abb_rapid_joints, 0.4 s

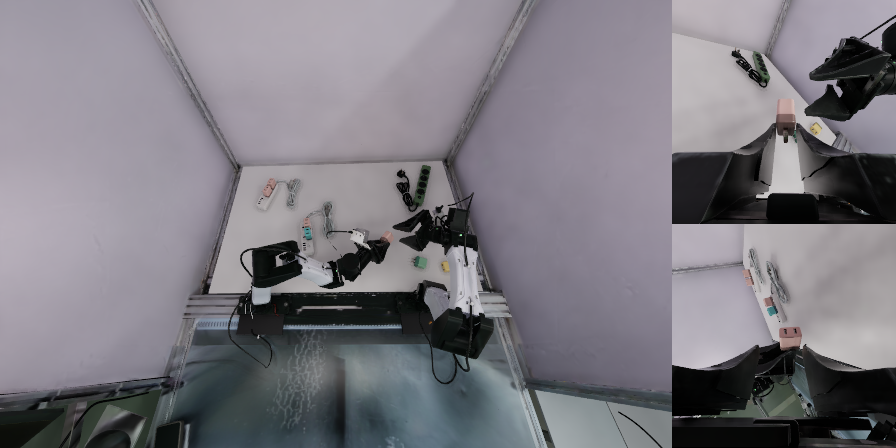R joints -16 50 41 -47 -49 41, 209 -219 201, 57 62 -54, -34 -42 -84, 63. L joints -78 110 46 66 -37 -27, 191 -155 164, 76 -65 4, -59 -65 48, 26. Camera -190 -9 958, 50 3 -86, 0 -100 -4
T_ROB_R: MoveAbsJ [-15.7,49.7,41.1,-46.8,-48.7,41.4], vmax, fine, tool0;
T_ROB_R: g_MoveTo 62.6;
T_ROB_L: MoveAbsJ [-77.6,110.2,46.5,66.3,-36.9,-26.7], vmax, fine, tool0;
T_ROB_L: g_MoveTo 25.9;

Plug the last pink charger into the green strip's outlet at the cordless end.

T_ROB_R: MoveAbsJ [-0.4,80.5,74.8,-74.1,-32.4,58.4], vmax, fine, tool0;
T_ROB_R: g_MoveTo 63.7;
T_ROB_L: MoveAbsJ [-67.0,109.0,43.3,69.3,-12.5,1.7], vmax, fine, tool0;
T_ROB_L: g_MoveTo 10.6;
